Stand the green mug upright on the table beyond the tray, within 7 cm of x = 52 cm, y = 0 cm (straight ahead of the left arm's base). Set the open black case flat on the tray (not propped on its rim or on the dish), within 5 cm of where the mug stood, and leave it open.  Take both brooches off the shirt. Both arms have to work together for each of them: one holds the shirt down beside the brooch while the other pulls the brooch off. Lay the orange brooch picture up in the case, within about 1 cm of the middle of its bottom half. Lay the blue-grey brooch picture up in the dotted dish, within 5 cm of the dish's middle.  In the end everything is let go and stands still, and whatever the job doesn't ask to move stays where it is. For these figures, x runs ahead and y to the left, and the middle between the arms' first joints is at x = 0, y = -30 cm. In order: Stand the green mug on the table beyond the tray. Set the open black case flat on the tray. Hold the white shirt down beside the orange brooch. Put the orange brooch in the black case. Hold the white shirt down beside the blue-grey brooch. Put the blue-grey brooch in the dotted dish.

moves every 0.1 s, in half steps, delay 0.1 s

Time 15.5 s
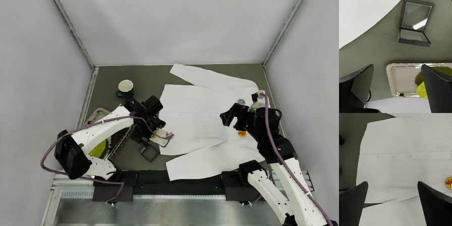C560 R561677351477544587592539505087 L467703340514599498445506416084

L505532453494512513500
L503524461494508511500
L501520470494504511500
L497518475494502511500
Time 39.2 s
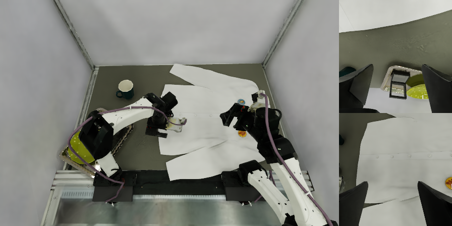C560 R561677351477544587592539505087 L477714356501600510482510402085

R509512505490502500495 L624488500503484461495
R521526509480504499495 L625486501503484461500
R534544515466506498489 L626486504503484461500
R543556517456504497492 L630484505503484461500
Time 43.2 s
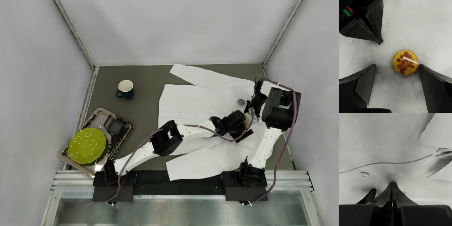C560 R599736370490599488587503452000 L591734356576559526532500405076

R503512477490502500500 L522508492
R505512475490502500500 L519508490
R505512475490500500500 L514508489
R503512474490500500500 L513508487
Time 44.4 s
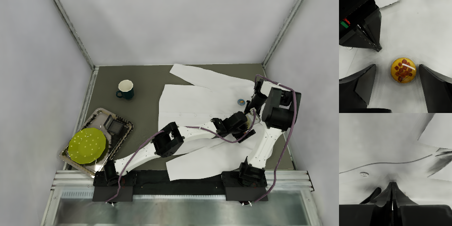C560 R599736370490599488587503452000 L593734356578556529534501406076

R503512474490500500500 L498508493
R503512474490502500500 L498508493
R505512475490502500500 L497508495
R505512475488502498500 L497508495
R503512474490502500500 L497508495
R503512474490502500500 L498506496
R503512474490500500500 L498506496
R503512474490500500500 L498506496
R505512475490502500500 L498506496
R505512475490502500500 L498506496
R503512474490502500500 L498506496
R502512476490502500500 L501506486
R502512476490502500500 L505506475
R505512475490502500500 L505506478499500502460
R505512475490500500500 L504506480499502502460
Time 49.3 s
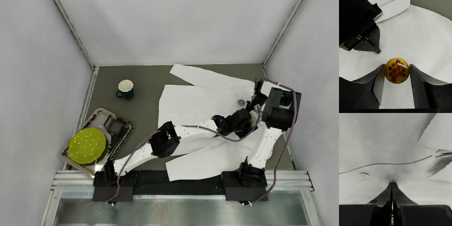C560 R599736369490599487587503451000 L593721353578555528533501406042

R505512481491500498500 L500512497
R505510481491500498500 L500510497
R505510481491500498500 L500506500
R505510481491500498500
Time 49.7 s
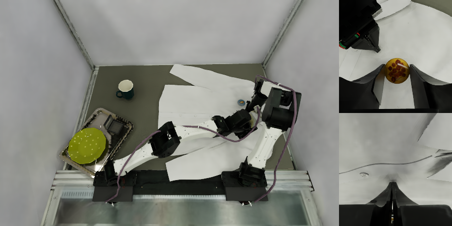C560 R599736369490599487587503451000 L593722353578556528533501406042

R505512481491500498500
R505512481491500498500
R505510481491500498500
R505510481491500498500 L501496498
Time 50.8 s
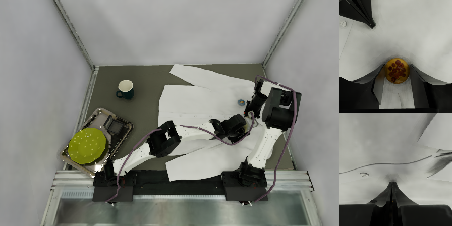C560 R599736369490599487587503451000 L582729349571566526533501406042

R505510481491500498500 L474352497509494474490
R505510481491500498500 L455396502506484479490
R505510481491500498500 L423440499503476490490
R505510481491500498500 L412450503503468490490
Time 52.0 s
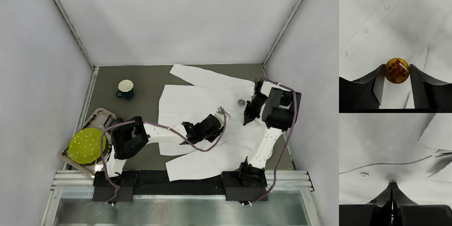C560 R599736369490599486587502451000 L546716351558560555565506425042

R505416497 L410456512505458484490
R505418509513492497514 L406460511505458484490
R503422518527484496509 L406464511507458485490
R503432525538476495516 L403468511507458485490
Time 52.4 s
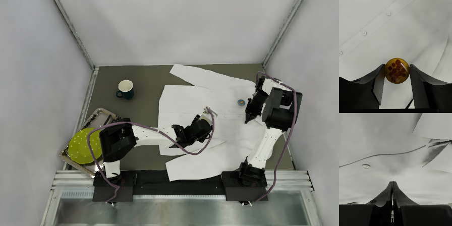C560 R600730370492599489588502453011 L532715351548559565577507437042

R499442533543470494506 L403472511506458487490
R499458543546468494514 L402474510506456487490
R498466550548466495509 L400476509504456488490
R495468557551464495519 L393482508505456491490
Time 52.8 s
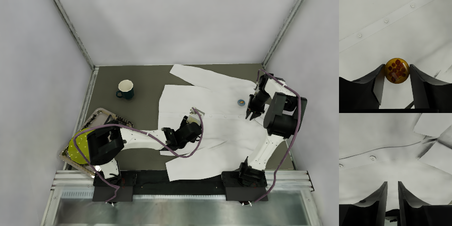C560 R602726374497600506593506464024 L519713352539555574587505451042

R492466563555464496514 L386490508504456495490
R491462568558464495523 L380494508503456497490
R490462569559462497514 L377498511504454498490
R492460573561462495523 L375498512504454498490
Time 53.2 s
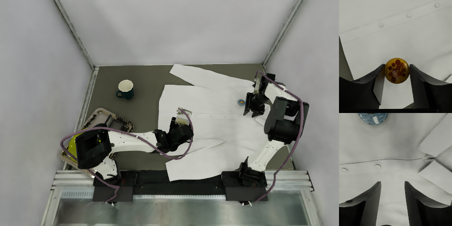C560 R602725380497596526597509479050 L506712352527554580594503466042

R493460575561462495514 L374500509504454498490
R494458577562462494513 L374502509504454501490
R495454579563462495500 L373502507504454501490
R498450578565462493506 L371504506503454503490
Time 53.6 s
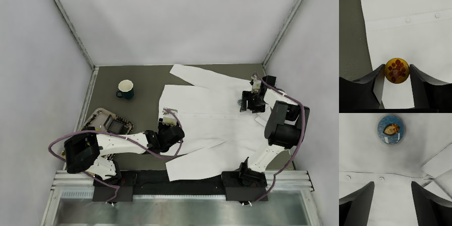C560 R601726386493589546599509497067 L491712353513553584599502484042

R500446580565462493500 L370506505503454503490
R500444580566462492506 L371506503503456503490
R498440581568460493500 L369506502505456504490
R495442566555468493500 L369508499503456505490
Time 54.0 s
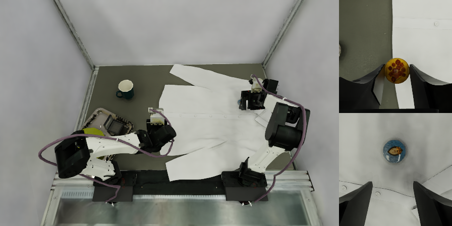C560 R602726394487577563599506512073 L476713355498553585600501502042

R494444552542476496500 L370506498503456505490
R493450538528484497500 L370508498503456505490
R490458525521488499500 L370510495504458508490
R490464518516490500500 L370510495504458508490
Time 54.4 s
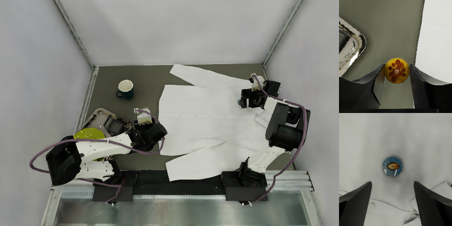C560 R603723398484569571598502519073 L461713356482552583598499521042

R491466514513492500500 L374508493504460508490
R491470511512492502500 L374508493504460508490
R494474508510496500500 L375508492501460508490
R498480506506498499500 L384510491501462508490
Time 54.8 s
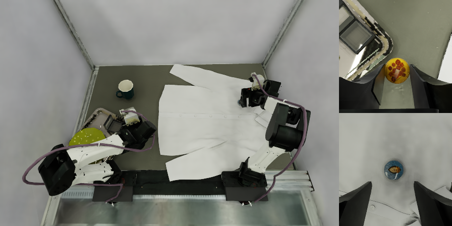C560 R601720400481565574597502523073 L445714356467551579592498540042

R500490503 L396510488500468510490
L413512486498476512490
R501504498 L439508486497484510490
R501504498 L451506491498488509490
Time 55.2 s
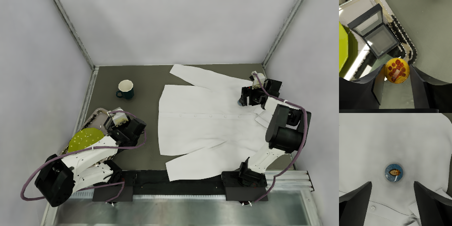C560 R601718400481564575597501523073 L433715356455551573585499553042

R501504498 L458506492499490507490
R501504498 L458506492501488506490
R501504498 L464506491499490504490
L468506492499490504490
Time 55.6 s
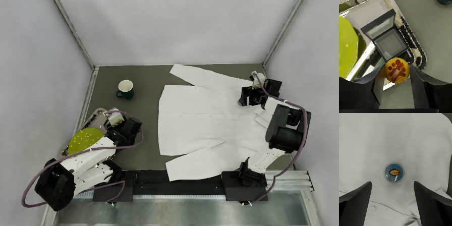C560 R601718400481564575597501523073 L429715356451550571582500557042

L468508492499492504490
L469510490497492503490
L469508490499492502490
L478508490
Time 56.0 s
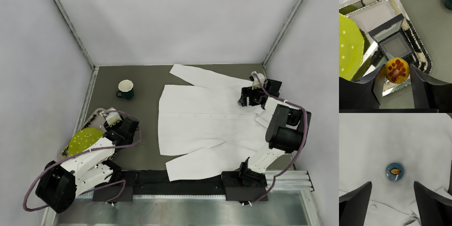C560 R601719400481564574597502523073 L425715356447549569580500561042

L485508490
L490510490
L490510490
L490510490
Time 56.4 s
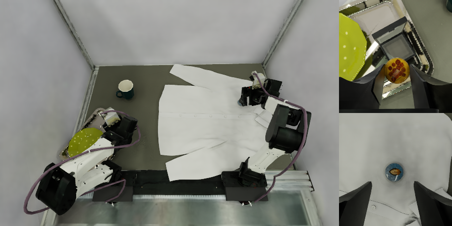C560 R601718400481564574597501523073 L424715357447549569579500561042

L490510490
L492508491
L497506495
L498504496
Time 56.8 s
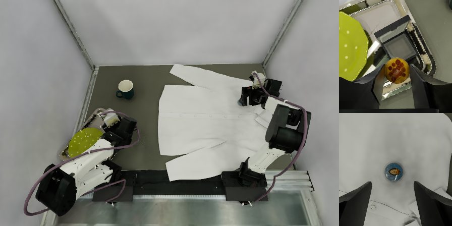C560 R602718400482564574597501523073 L423716356446549569579500561042

L498502496
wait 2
L493508512
L487516526499502502490
L480526540499504502490
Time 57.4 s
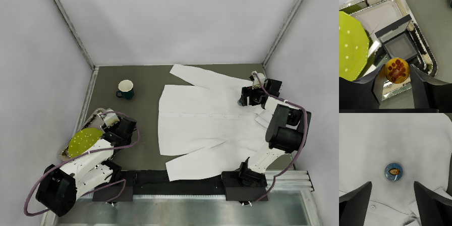C560 R602718400482564574597501523073 L422717356445550567578502562042

L484528551502508501490
L492520558504510498490
L503506554507510498490
L506502549511510496490
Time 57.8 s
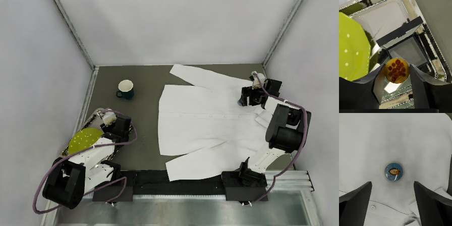C560 R602719400482565574597501523073 L417723360444552565578506562042

L506502541511508496490
L501506534510506498490
L502506530508504499490
L502504530508504499490
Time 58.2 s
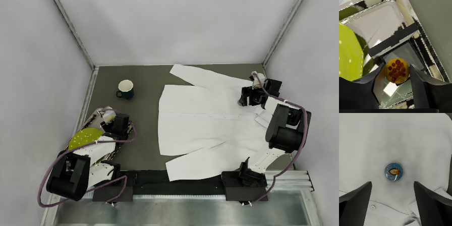C560 R602719400482565574597501523073 L417725363446552567579505561042

L501504527508504496490
L499504527508502496490
L501502524508502496490
L504498521507504498490
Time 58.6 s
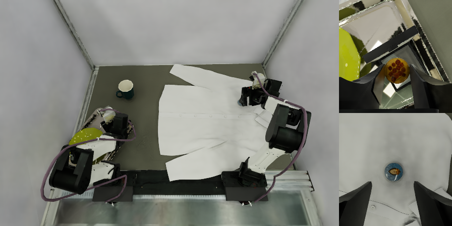C560 R602719400482565574597501523073 L416727365446551567579505561042

L506494518507504498490
L506492515507502498490
L504494514507502498490
L506494512507502498490
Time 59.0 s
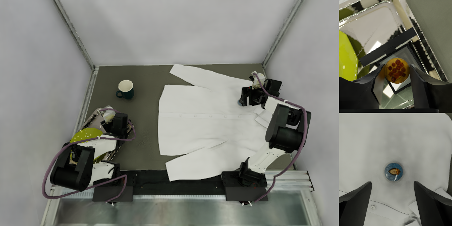C560 R602719400482565574597501523073 L416727366447551568580504560042

L504494511
L502496507
hold
hold
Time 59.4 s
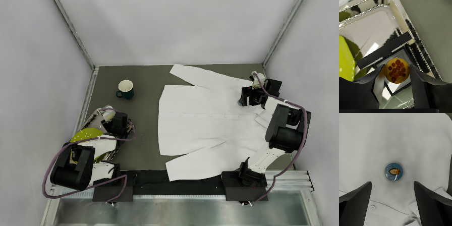C560 R602719400482565574597501523073 L417726367448549570581501559042

hold
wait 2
L500504497
L500508497
L501508498499500502516
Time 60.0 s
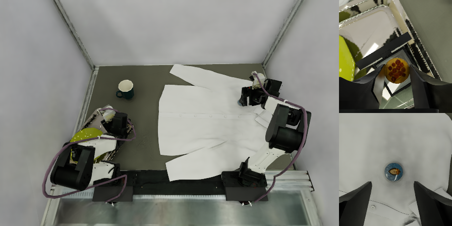C560 R602719400482565574597501523073 L416727367448550569581502559042

L500504500500500500516
L500498503502500501515
L500496503
L500496503
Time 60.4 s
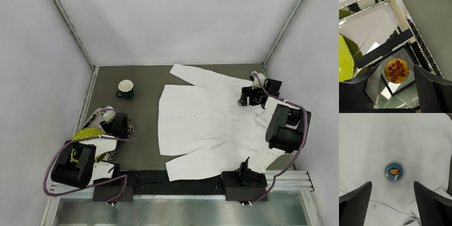C560 R602719400482565574597501523073 L416728367448550569581502559057

hold
hold
L504480495
L509460489
L524438486500502500500
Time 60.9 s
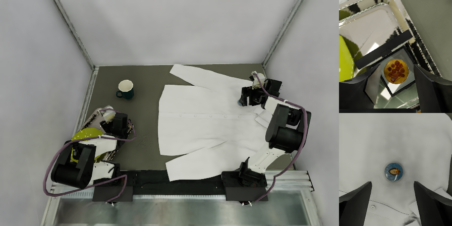C560 R602719400482565574597501523073 L416727366448550569581502559057

L539418487501502498500
L532434492
L541460494497502497500
L551484495494506498500
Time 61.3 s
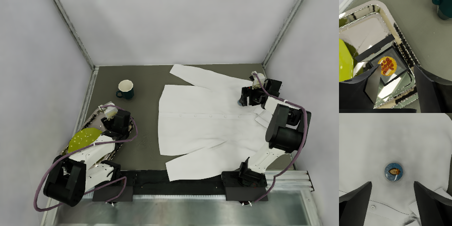C560 R602719400482565574597501523073 L423717367453549574584499555057

L570484503497510495500
L585474515501514493500
L584470520505512491500
L584472520505512491500
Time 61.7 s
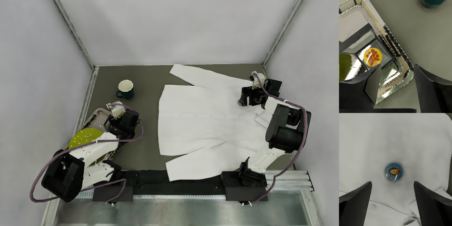C560 R602719400482565574597501523073 L436716367462552577589498545057

L583474518505512491494
L584474520505512491494
L586474521506512489492
L589474523506512489500
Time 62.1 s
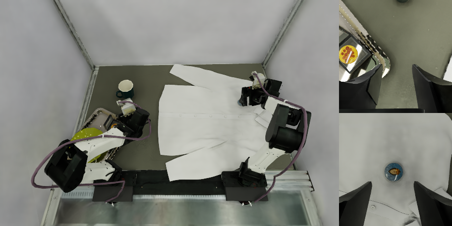C560 R602719400482565574597501523073 L449715370472553580593495536051

L591476525508514491493
L595474529509514489495
L600474530509516486493
L603472532510516485500
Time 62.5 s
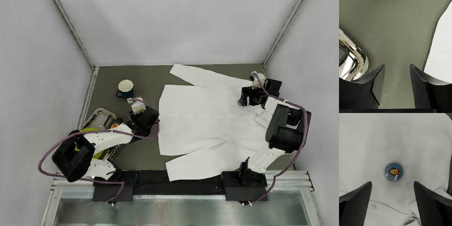C560 R602719400482565574597501523073 L461716372480553582596494527043

L606472532510518482493
L608474531510520482495
L613478530507522482492
L614478531507522482495
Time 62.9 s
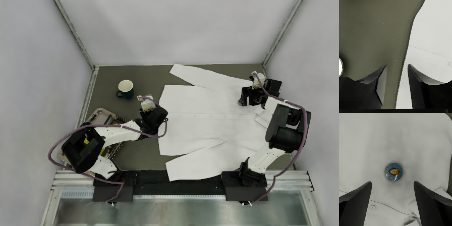C560 R602719400482565574597501523073 L474716375490552585598489519035

L617478531505524484493
L618478529507524485500
L617480528506526487493
L618480526506526487495
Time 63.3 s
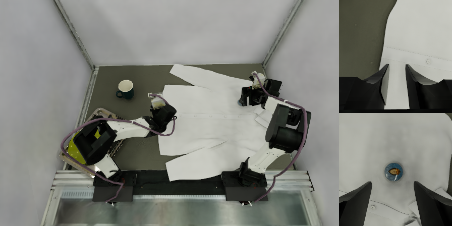C560 R602719400482565574597501523073 L489716379500552586598485509027

L618480526506526487493
L618480526507526485495
L619480525505528484493
L618482523504528485495
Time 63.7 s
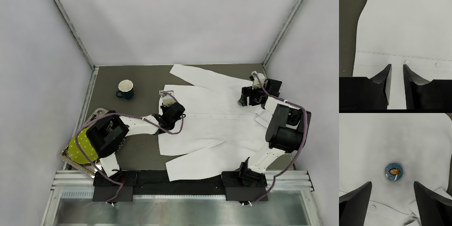C560 R602718400482564574597501523073 L503718382511551585598482498019

L619480525504528485493
L622480524507528485495
L622482522506528487494
L620482520504528485500
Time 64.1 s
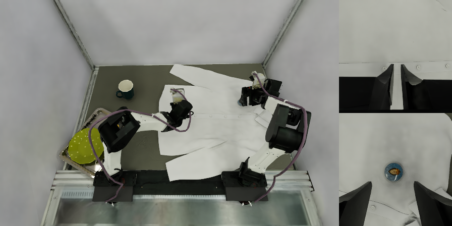C560 R602718400482564574597501523073 L517720386522550584597478487011

L621480519504528485500
L621478519504528485500
L620480517504528485491
L620482515504530485491
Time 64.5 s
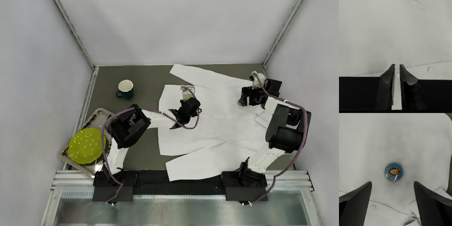C560 R602718400482564574597501523073 L531721390533549581594475477003

L618482513504530485500
L618480513506530487500
L621478513506530487500
L621478513506530487500
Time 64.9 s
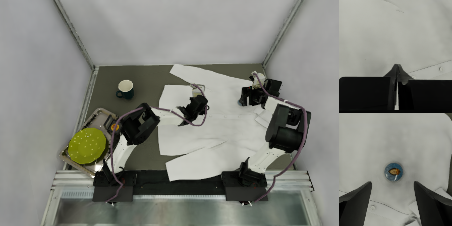C560 R602718400482564574597501523073 L545723393544547577590471466000

L618480511503530487500
L615486508502530488500
L611490506500530490500
L610494501501530493500
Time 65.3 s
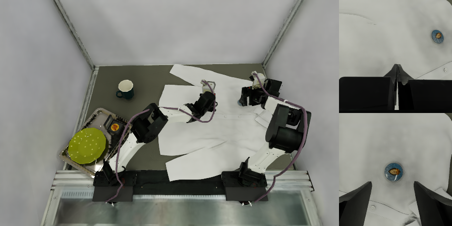C560 R602718400482564574597501523073 L561722398555541573584467456000

L608498497499530494500
L606500496498530496500
L597514494498530496500
L589528492498528499500
